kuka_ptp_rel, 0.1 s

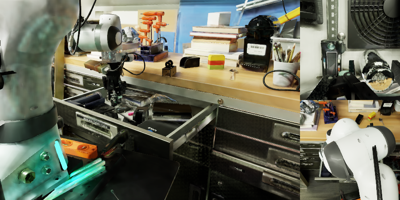R joints 13 30 0 -129 -2 160 38, 516 120 228, 0 0 -100, 40 92 0, 57. Camera -294 -398 584, 86 37 -35, 40 -92 0

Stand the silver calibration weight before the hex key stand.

GRIP(16.9)
